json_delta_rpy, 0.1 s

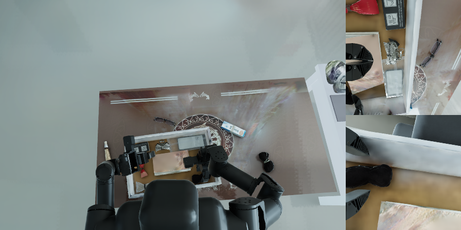R 217 -166 59, -43 11 -90, 89 23 -40, 64. L 334 97 167, 34 -47 -81, 0 -86 50, 0. Camera 78 -20 1470, 34 0 -94, -4 -100 -1

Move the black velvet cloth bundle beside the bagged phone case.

{"right": {"position": {"x": 0.1, "y": -0.4, "z": -8.2}, "rotation": {"roll": 0.1, "pitch": -0.3, "yaw": -0.1}}}
